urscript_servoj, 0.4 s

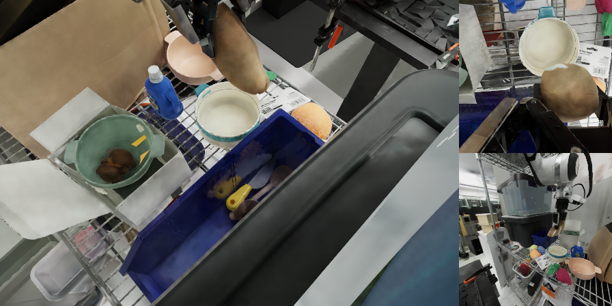R joints -38 54 50 -73 -35 109 -81, 730 -55 231, -3 9 -100, -100 -2 3, 49. Camera 938 208 546, -28 -35 -89, -76 65 -1
servoj([-0.6623, 0.9411, 0.8650, -1.2791, -0.6165, 1.9051, -1.4103])
rq_move(107)

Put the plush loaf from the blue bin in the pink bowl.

servoj([-0.7368, 0.8931, 0.8356, -1.3594, -0.6703, 1.9599, -1.4585])
rq_move(228)
